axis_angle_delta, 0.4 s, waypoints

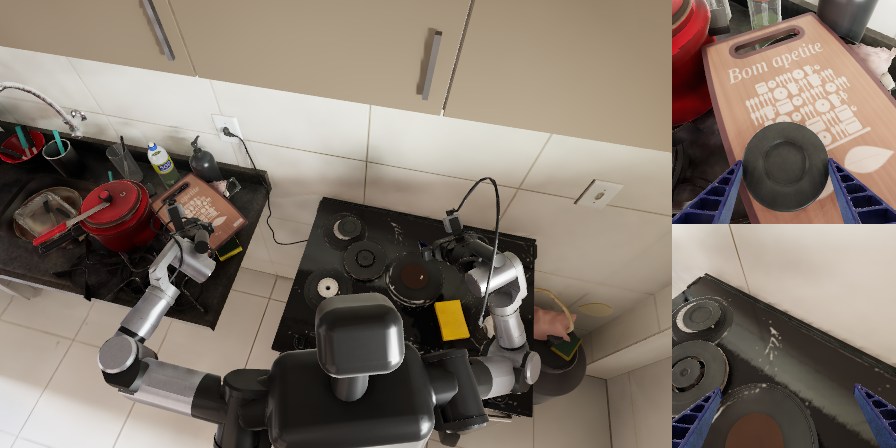R 435 -317 175, 78 23 -58, 26 -96 -3, 103. L 559 425 162, 76 24 -60, 31 -95 3, 69. Camera -141 22 1251, 52 -4 -85, -10 -99 -2

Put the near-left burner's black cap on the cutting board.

right position: 0.0 0.0 0.1
left position: 0.2 -0.5 -2.5; rotation: -0.02 -0.02 -1.00 0.4; gripper: 5.6
